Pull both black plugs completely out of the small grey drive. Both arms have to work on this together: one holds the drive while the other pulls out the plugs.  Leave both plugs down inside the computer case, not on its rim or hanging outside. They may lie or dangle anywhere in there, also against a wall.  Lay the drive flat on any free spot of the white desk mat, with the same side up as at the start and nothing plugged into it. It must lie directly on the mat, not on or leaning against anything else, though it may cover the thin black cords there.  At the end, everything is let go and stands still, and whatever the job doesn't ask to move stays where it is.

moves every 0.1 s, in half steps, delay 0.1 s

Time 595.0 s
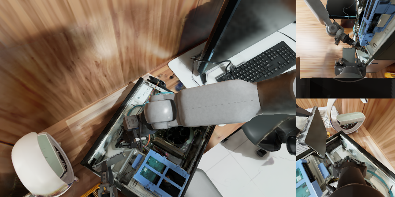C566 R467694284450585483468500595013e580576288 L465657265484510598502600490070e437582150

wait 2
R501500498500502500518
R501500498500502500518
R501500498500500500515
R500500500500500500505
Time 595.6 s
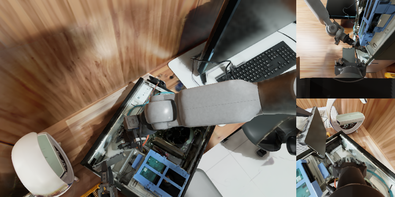C566 R467694284450585484469500595029e581576288 L465657265484510598502600490070e437582150

hold
hold
hold
hold
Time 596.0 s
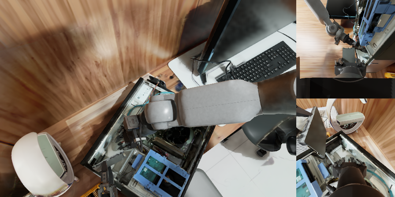C566 R467694284450585484469500595030e581576289 L465657265484510598502600490070e437582150

hold
R507476508
R515450515
R525410529
R530384537
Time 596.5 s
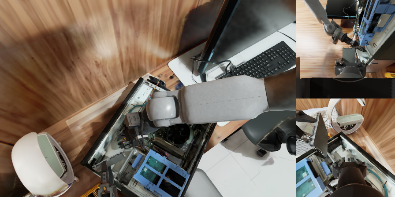C566 R471686286451586483468501595030e586570289 L465657265484510598502600490070e437581150

R547374530508502502500 L509494505488502496490
R563380518513504500500 L519490508479504493490
R583398493519504499500 L534474516466506486490e505414498
R596412482526504498500 L543476517456508481490e513392500
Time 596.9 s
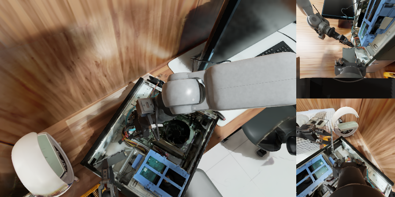C566 R482664290451587492471492595030e600554289 L467658266486528595508596473070e438572149

R607420469527504496500 L553460524456512481490
R608420468527504496500e589402457 L552466521453510481490
R606418469528504499500e583398443 L554468527454510484490
R606420473529504497500 L558470531457510483490
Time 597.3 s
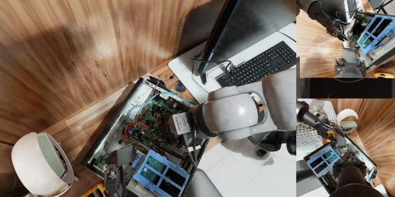C566 R503650283454588511474475593030e617538283 L478654269498561579518578441070e443553153

R566436470524504497500 L557480533455510482490
R523450467522504498500e492430448 L557484538454510484490
R487476475514500499500e451434453 L550484538459508487490e544448587
R468498487508496498500 L546486536464506487490
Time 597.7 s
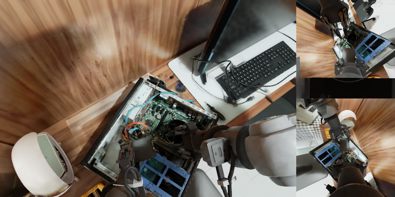C566 R511640277455586523476463590030e622526275 L491652274512583554522551417070e449540167

R479506500 L529490527473504490490
R493504501e469466469 L518492521483504493490
Re479466468 L509498509492502498490
R504500505 L503500506
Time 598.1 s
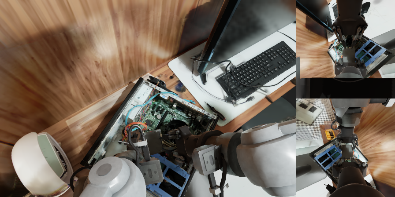C566 R508641277455586524476463589030e615521271 L495651277518589541522537410070e454537176

hold
hold
hold
R500500500500500500540
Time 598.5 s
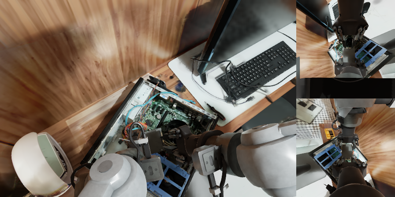C566 R508641278456586524476462589030e614519269 L495651277518589541522537410070e455536177

R500500500500500500540
R500500500500500500540
R500500500500500500531
R500500500500500500519
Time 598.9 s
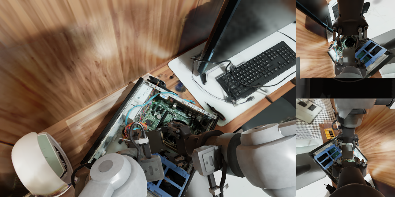C566 R508641278456586524476462589080e614519269 L496651277518589541522537410070e455536177

R500500500500500500510
hold
hold
hold
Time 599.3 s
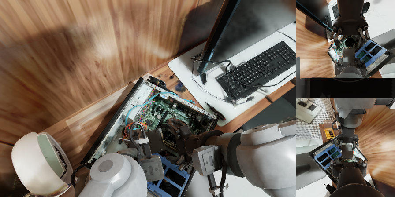C566 R508641278456586524476462589089e613519269 L496651277518589541522537410070e455536177

hold
R496506503
R493514505
R489526508e459490487
R485534510e450490487
R491534513
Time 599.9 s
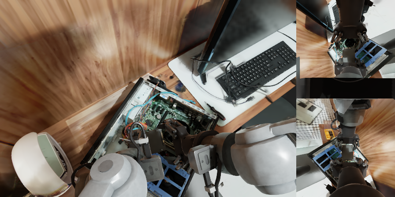C566 R506645278455586524476462589089e609519269 L496651277518589541522537410070e455536177

R488530509
R492522507
R493516505
R495508504
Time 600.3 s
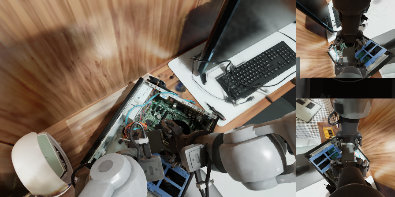C566 R504649279456586524475463589089e604519269 L496651277518589541522537410070e455536177

R498504504
hold
hold
R499500502500500500460
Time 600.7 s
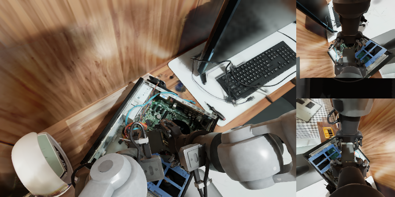C566 R504650280456586524475462589089e603520269 L496651277518589541522537410070e455536177

R499500502500500500460
R500500500500500500460
R501500498500500500460
R501500498500500500460
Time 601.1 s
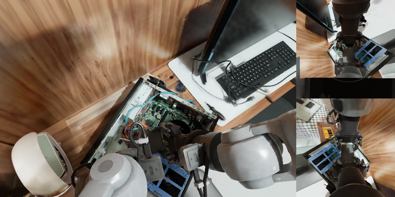C566 R504650280456586524475462589070e603520269 L496651277518589541522537410070e455536177

R500500500500500500460
hold
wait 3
L500500500500500500521
L500500500500500500521
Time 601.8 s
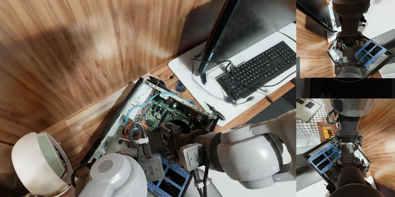C566 R504650280456586524475462589070e603520269 L496651277518589541522537410071e455536177

L500500500500500500518
L500500500500500500506
hold
hold
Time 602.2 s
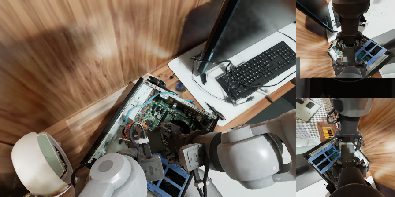C566 R504650280456586524475462589070e606520269 L496651277518589541522537410089e455536176

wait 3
R527500510498502499490 L497480489
R555500521497504501490 L494460481
R593500543493510501490 L481436460
R614500557488514501490 L471422441
R613498582486520501490 L455434423
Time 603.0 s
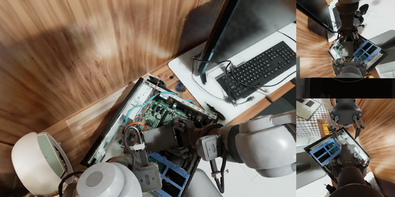C566 R520651287458588523479466592070e618521270 L492639270518590541522537410089e454533164

R603498595483522502490 L447454412
R598498605483522502490 L451472414
R598498610486524501490 L459474428e486528399
R598500610486524501490 L473482449e489528428
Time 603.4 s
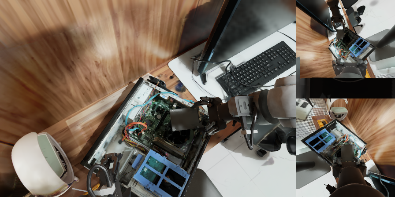C566 R540652305461590517491478597070e637524269 L481632253517590541522537410089e452533144

R596500604484522500490 L483488468
R597500607483522502490 L493494483
R596500609486522501490 L498498495
R593520605486522501490
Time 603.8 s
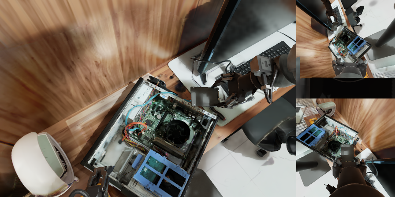C566 R559652324463592511505490599070e646529270 L479630249517589541522537410089e451536136

R589540600486520501490
R580580584487516500490
R567606570490514497490e501580553
R545630543492510498490e495590556
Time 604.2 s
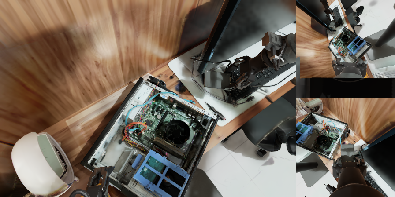C566 R574665342465593509516497599070e646539276 L479630249518589541522537410089e451536136

R521636528493508501490
R506634510494504499490
R496624503
R492590498e478558529
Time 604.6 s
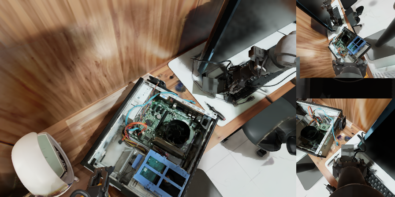C566 R576690346464593507519500598070e642553285 L479630249518589541522537410089e451536136

R495562497e488544518
R495528502
R500510500
hold
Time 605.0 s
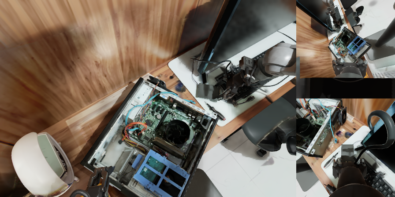C566 R576698345465593506519501598070e640559288 L479630249518589541522537410089e451536136

R496496503
R496496503
R496498503
R497498501
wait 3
R503502499
R504506497
R506510497
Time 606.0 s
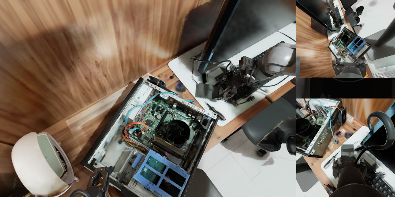C566 R575697346464593507519500598070e640560288 L479630249518589541522537410089e451536136

R506510497
R507510495
R507512495
R507514495
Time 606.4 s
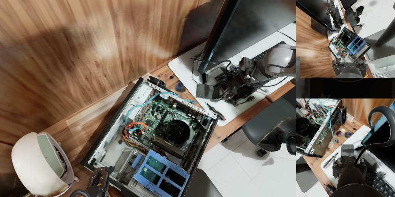C566 R576699345464593507519500598070e640560289 L479630249518589541522537410089e451536136

R507512495
R505510496
R504512497
R504514497
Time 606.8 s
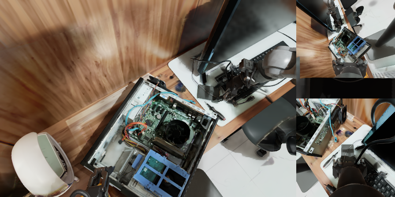C566 R576701345464593507519500598070e640561289 L479630249518589541522537410089e451536136

R503510499
R501510498
R503514499
R500500500
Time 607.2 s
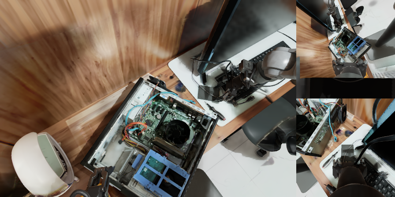C566 R576701345464593507519500598070e639562289 L479630249518589541522537410089e451536136

R500500500
R503506499
R501504498
hold
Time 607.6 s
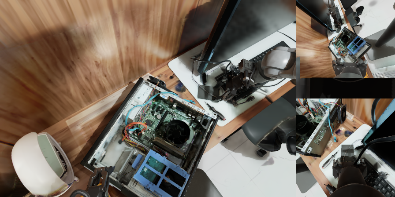C566 R576701346464593507519500598070e639562289 L479630249518589541522537410089e451536136

hold
R501502498500500500514
R501502498500500500512
R501502498500500500510
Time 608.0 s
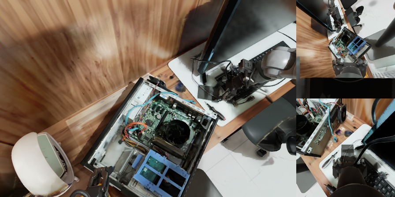C566 R576701346464593507519500598077e639562289 L479630249518589541522537410089e451536136

hold
hold
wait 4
R508480498
R515458497
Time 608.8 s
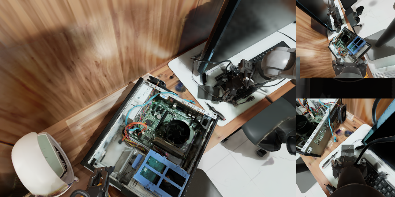C566 R576701345464593507519500598080e641560288 L479630249518589541522537410089e451536136

R527422487
R536400476
R531400471
R527410471e586472442
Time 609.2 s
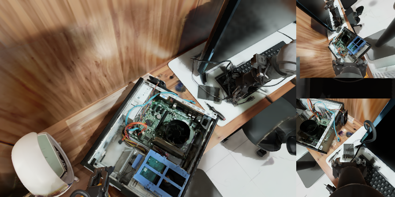C566 R583685341465593507519500598080e651553281 L479630249518589541522537410089e451536136

R519434478e568488455
R509454487
R507478492
R502490496
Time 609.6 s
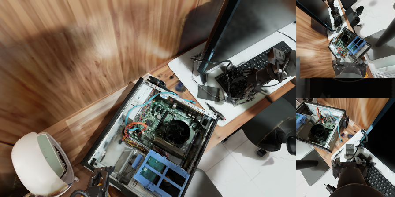C566 R586676337464593507519500598080e660550275 L479630249518589541522537410089e451536136

hold
hold
hold
hold
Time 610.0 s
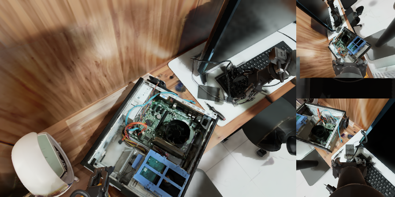C566 R586675337464593507519500598080e661550274 L479630249518589541522537410089e451536136

hold
hold
hold
hold
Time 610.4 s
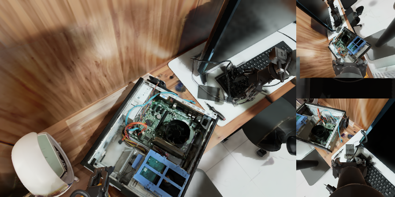C566 R586675337464593507519500598080e661550274 L479630249518589541522537410089e451536136

hold
hold
hold
hold
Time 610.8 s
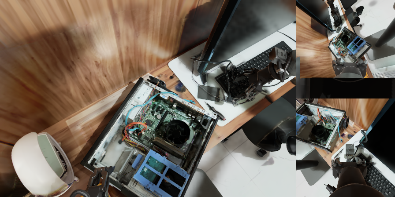C566 R586675337464593507519500598080e661550274 L479630249518589541522537410089e451536136

hold
hold
hold
hold
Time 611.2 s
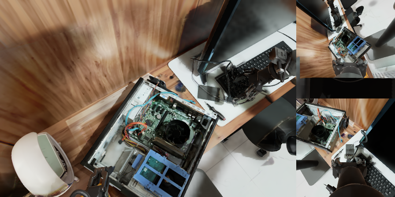C566 R586675337464593507519500598080e661550274 L479630249518589541522537410089e451536136

done
